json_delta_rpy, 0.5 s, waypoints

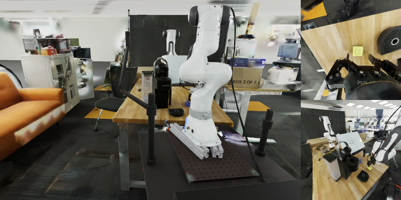R 409 -154 71, 9 -4 -100, 39 92 0, 77. Camera -837 387 556, 94 -12 -32, -13 -99 0

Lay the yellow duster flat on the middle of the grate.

{"arm": {"position": {"x": 6.1, "y": -0.7, "z": -58.0}, "rotation": {"roll": -0.1, "pitch": -0.4, "yaw": 0.6}, "grip": 0.88}}
